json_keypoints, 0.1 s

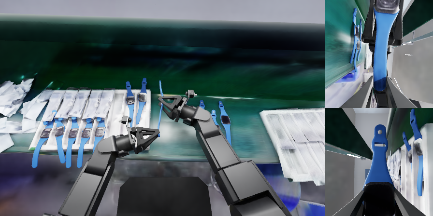R 529 20 136, 46 89 1, 1 1 -100, 38. L 397 39 135, 34 -94 -3, 6 0 100, 19. Base. Camera 220 24 625, 50 -1 -87, -1 -100 1
{"right": {"points": [473.3, -86.6, 134.2, 528.6, 19.5, 164.8, 529.4, 19.8, 106.3]}, "left": {"points": [356.1, 152.1, 137.7, 398.4, 39.3, 153.9, 395.9, 39.4, 115.4]}, "base": [0.0, 0.0, 0.000]}

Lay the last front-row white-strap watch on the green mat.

{"right": {"points": [473.3, -86.6, 133.9, 528.9, 19.6, 145.0, 529.1, 19.7, 125.0]}, "left": {"points": [356.1, 152.1, 137.4, 399.4, 39.2, 166.1, 394.8, 39.5, 101.9]}}
